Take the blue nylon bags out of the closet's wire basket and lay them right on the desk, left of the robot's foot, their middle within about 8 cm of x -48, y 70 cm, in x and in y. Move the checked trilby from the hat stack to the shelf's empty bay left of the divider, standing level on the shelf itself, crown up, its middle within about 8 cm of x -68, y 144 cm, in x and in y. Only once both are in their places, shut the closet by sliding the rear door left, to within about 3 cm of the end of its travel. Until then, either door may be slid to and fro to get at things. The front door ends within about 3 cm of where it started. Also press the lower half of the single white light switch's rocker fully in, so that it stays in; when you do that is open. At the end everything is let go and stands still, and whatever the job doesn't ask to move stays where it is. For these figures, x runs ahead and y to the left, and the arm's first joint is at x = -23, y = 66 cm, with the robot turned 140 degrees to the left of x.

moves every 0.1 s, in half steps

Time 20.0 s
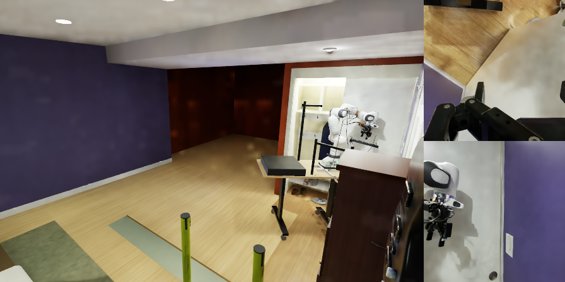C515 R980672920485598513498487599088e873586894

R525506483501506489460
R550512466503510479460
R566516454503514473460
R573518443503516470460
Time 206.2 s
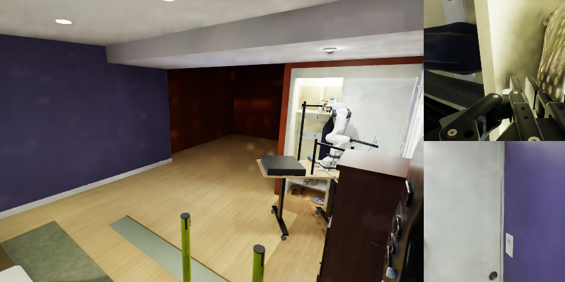C515 R951609999538564566545424547018e898593924

R488452508501504501520
R485452508500504503511
R485448508501502501521
R485448508501502501512
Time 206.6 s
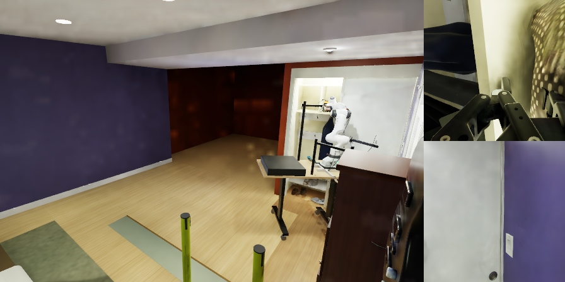C515 R952607999538565566546425547038e898594926

R487446509503502500521
R485446508503502500513
R487448506503502500510
R487452503
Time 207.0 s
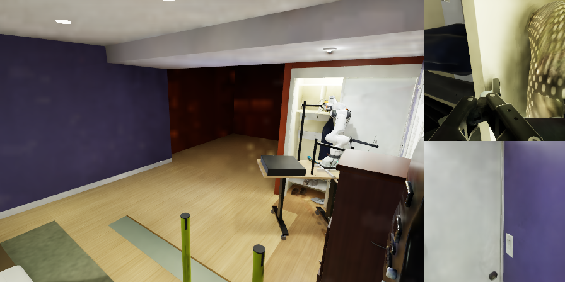C515 R951606999538565566547425547056e899594927

R489454502
R489454502
R489454502
R490456501
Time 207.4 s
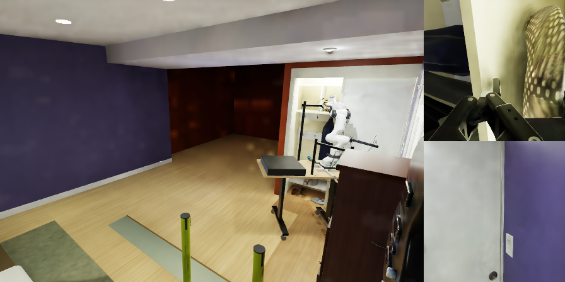C515 R950604999538565566547425548056e899595927

R496464501
R501478499
R506492500
R506502500
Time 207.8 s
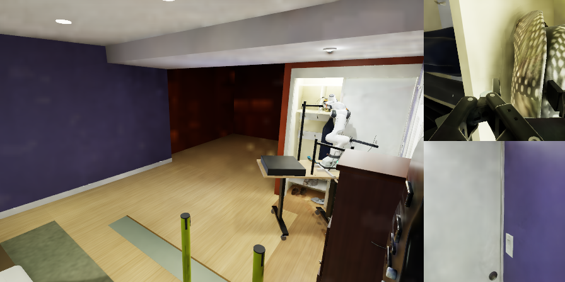C515 R950600999539564566547425546056e898595928

R503506500
hold
hold
hold
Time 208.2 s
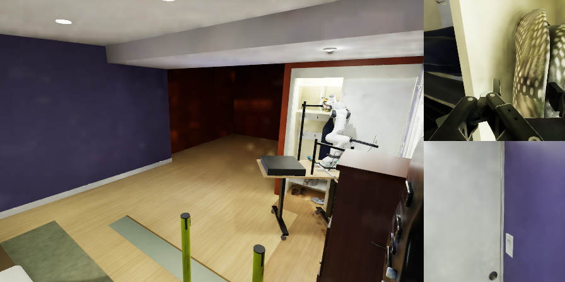C515 R950601999539565566547425546056e899595928

hold
hold
hold
hold
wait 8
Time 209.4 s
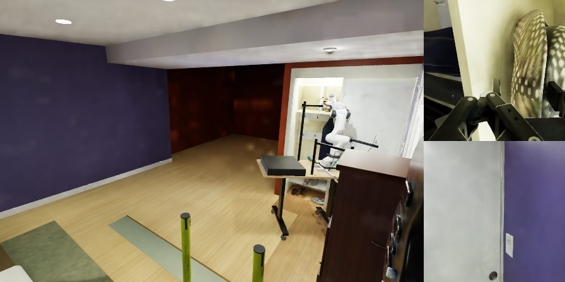C515 R950600999539564566547425546056e898595928

hold
R483508502504490496506
R467514505509478492506
R454520482516474488505
R449524454522476486500
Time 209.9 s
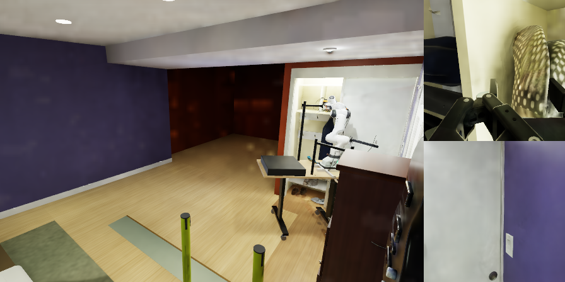C515 R946600999535557574539419543062e897593924

R451530426521480484500
R450536405518484484500
R454544391509490486500
R463548383501494489500
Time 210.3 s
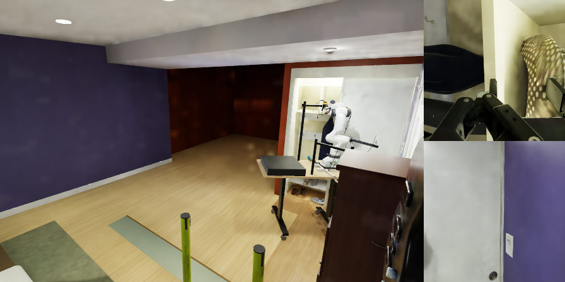C515 R939604999532546583530412537062e889588912

R475540402495498491500
R480538405493500493500
R484534415493500493500
R483532424493498493500
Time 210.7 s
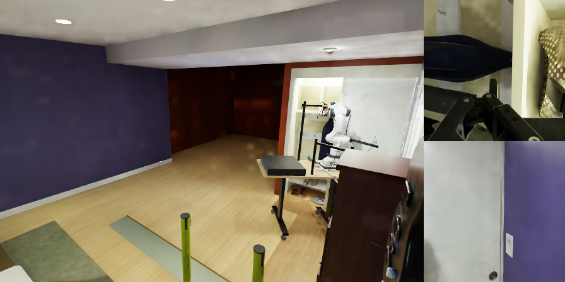C515 R937610999535547581527412539062e881586902

R486524445495498494500
R484520455496498496500
R484516464
R485514468497496497500
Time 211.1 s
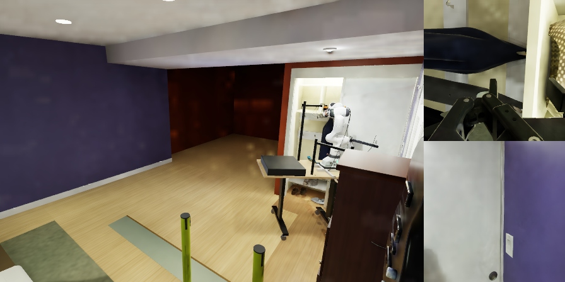C515 R936613999536548580525412541062e877585896

R486512472
R486510478
R487508482497496497500
R487508485
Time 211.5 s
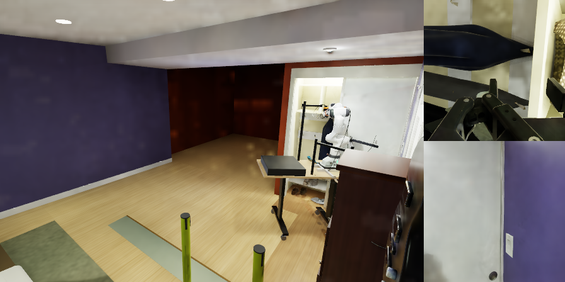C515 R935615999537548580524412542062e875585893

R487506485
R487506488
R488504492
R490500498
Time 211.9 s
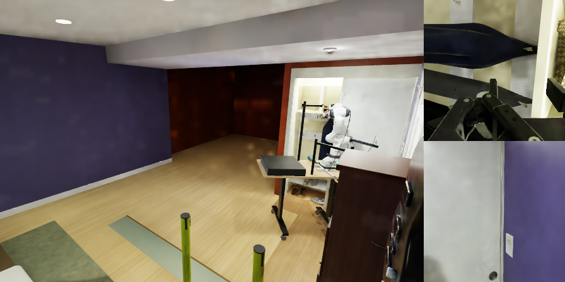C515 R935616999537548579524412542062e874585891

R491498502
R491498505
R491498508
R491498508
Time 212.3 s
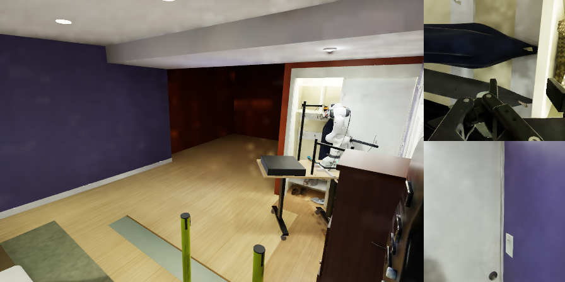C515 R934616999537548580524412542062e874586891

R493498507
R495498507
R498498504
R500498506
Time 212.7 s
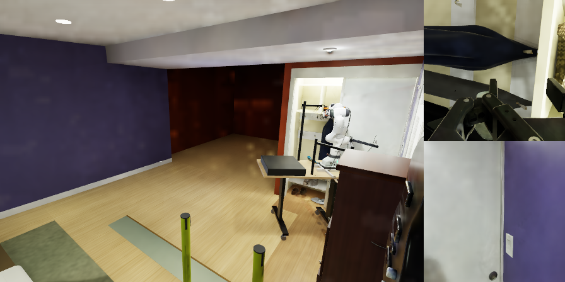C515 R933616999536548580523412543062e874586891

R501498504
R501498504
R501498504
R501498504
R501498504
R501498504
R501500504
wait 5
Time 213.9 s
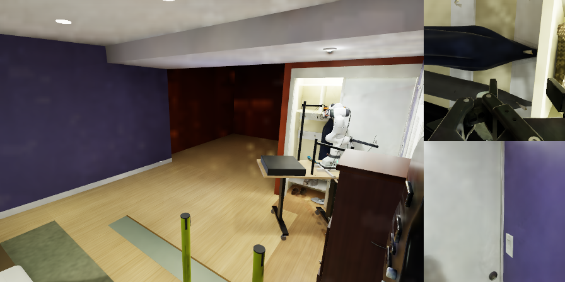C515 R934616999536548580523412543062e874585891

hold
hold
hold
R492514494489494488460
R484530488479486479460
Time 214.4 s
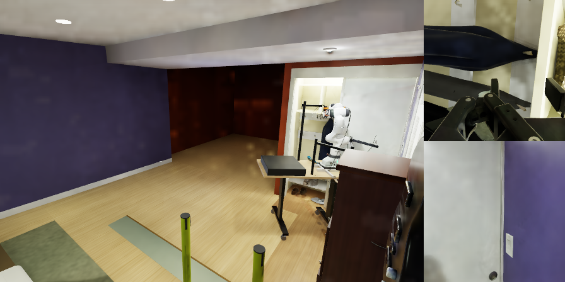C515 R933616999535549580520413544054e874585891

R480546480469482468460
R477556475465478464460
R478560469464478462462
R477562465463478461472
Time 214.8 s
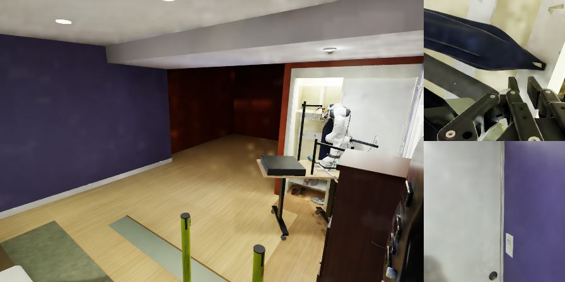C515 R929623999535555576500419558014e874585891

R478562460463478461482
R478558458463480461492
R479556452464480460500
R479552449463480458500
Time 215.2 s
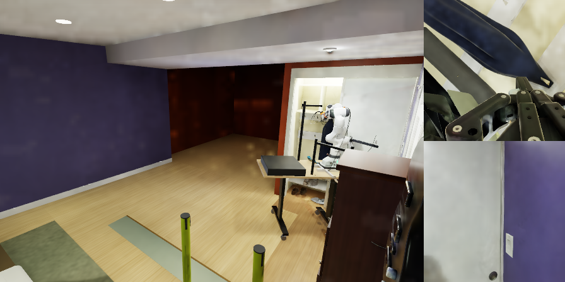C515 R926631999536561570479432570000e873586890

R482548447464482457500
R483546445466482455500
R488540441467484454500
R492538437467484451500
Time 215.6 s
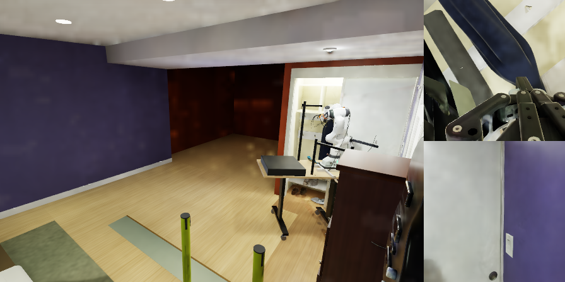C515 R921637999541564565459450576000e871586889

R497532433469486450500
R500530431470486449500
R503528431470488449500
R503526431469488447500e433520461
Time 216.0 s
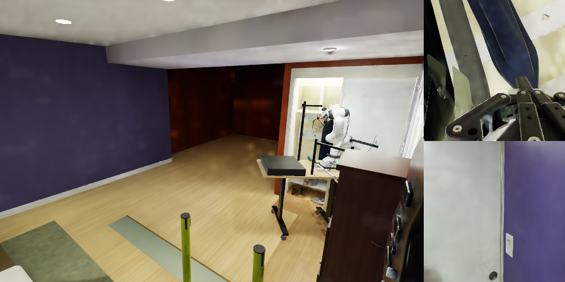C515 R918641999549563561442471576000e867587886

R504524429471488446500e431522462
R504524429471488446500
R509522428471488446500
R510522430471488446500
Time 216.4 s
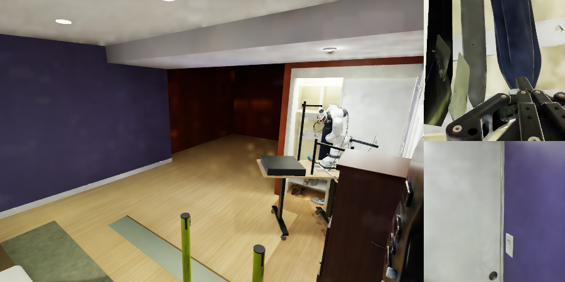C515 R916645999556559558432493573000e861588883

R513518430472488445500
R516516430472488445500
R520512429472488445500
R523508429471488446500
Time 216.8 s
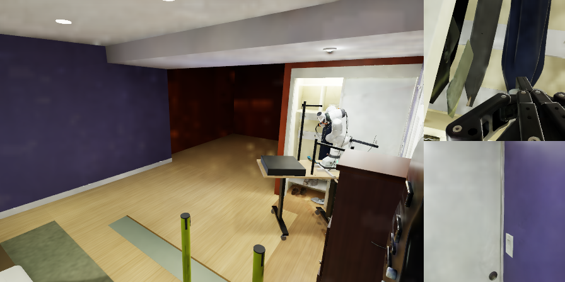C515 R915648999565552556427522565000e855591879

R525504429471488446500
R527502431472488445500
R530498431472488445500e434540459
R532498431472488445500
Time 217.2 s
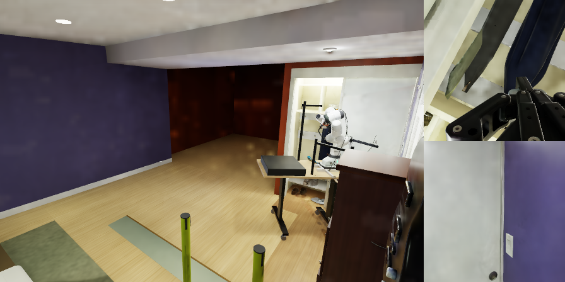C515 R916648999571544555430547553000e850594874

R535494431472488445500
R535492431472488447500
R534492433472486447500
R532494434472486447500
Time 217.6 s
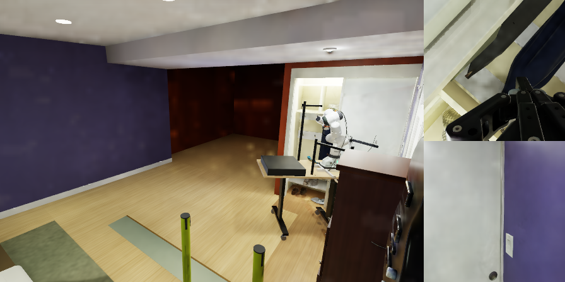C515 R919647999576534556440569540000e844598870

R534494435472486447500
R534494435472486447500
R534494435470484449500
R532496434472484450500
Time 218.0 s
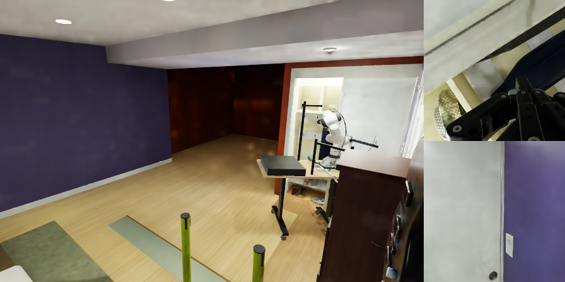C515 R921646999578523558456586525000e839603866

R536496438473482452500
R539498441473482454500
R543500452477480462500
R545504460479478468500
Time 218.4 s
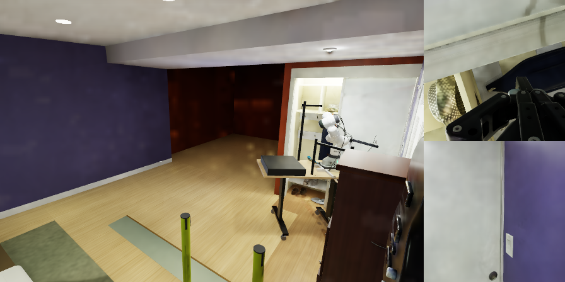C515 R925644999575514565475597508000e835607864

R544506469483476475500
R541510477486478481500
R529516488487478488500
R514520495491484492500
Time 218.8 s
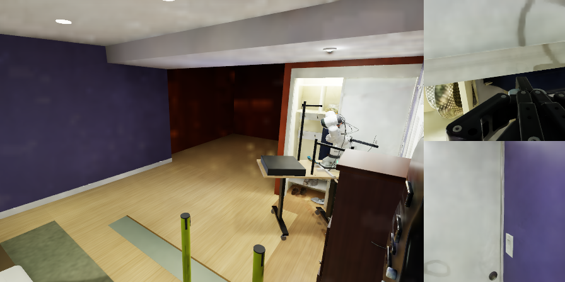C515 R931644999569510571486599499000e840604862

R514518498492486494500
R516514500493484493500
R520510498492484491500
R521508500492482491500e550476490
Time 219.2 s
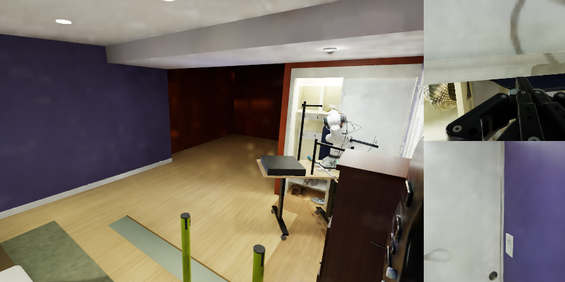C515 R933644999565511575492599493000e846601860

R515508502495488494500
R510508502497492497500
R505508503
R503508500
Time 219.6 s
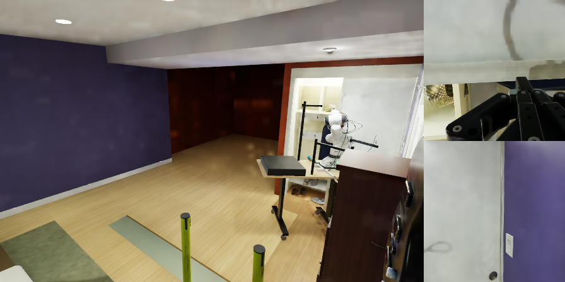C515 R934644999563511577494599491000e848600860

R503508500
R501508499
R503508497
R503506497
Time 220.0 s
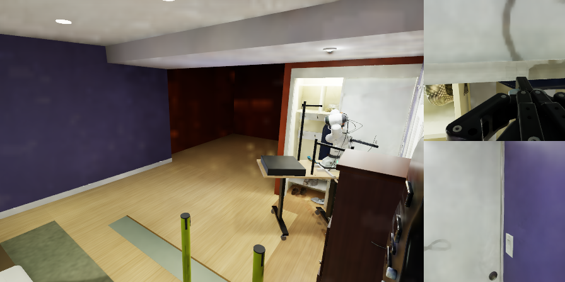C515 R935645999562511578494599491000e849599860

R502504496
R500504497
hold
hold
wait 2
